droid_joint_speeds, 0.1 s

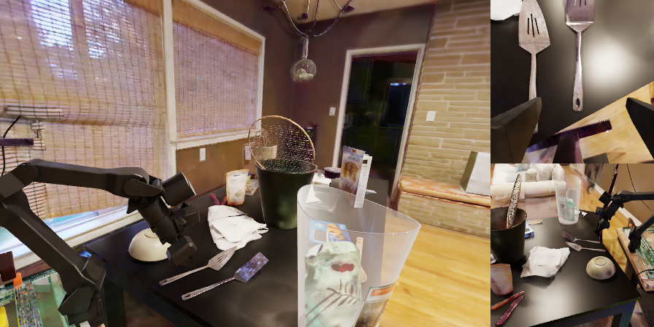R joints -28 58 47 -51 -6 -12, 221 -99 131, 45 -12 -89, -26 -97 0, 79. Camera -82 -591 516, 71 67 -23, 69 -72 3

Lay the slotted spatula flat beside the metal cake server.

done
